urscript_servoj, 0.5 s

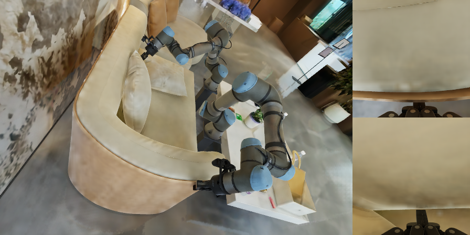R joints -50 -129 -74 -33 94 44, 733 162 584, 41 40 -82, 4 -91 -42, 0. L joints -6 -113 -74 -88 74 164, 272 910 644, 25 -15 -96, -96 -20 -22, 0. Camera 666 1246 1328, -25 -69 -68, -89 -10 44
servoj([-0.8743, -2.2557, -1.2916, -0.5688, 1.6417, 0.7649]) # right
rq_move(255) # right
servoj([-0.1088, -1.9807, -1.2916, -1.5417, 1.2912, 2.8627]) # left
rq_move(255) # left

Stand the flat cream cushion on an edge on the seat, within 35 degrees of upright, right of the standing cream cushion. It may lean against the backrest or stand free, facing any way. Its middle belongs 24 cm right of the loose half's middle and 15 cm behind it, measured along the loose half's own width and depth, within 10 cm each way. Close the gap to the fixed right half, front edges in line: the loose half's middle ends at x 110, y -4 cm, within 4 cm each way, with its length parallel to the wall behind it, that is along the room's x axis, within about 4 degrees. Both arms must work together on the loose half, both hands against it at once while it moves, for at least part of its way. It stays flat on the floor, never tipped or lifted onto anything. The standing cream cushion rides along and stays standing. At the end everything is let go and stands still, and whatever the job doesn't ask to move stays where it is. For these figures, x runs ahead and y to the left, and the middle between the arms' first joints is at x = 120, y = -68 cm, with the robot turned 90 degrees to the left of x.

servoj([-0.8891, -2.2577, -1.2834, -0.5681, 1.6360, 0.7588]) # right
servoj([-0.1228, -1.9712, -1.3006, -1.5463, 1.2803, 2.8553]) # left
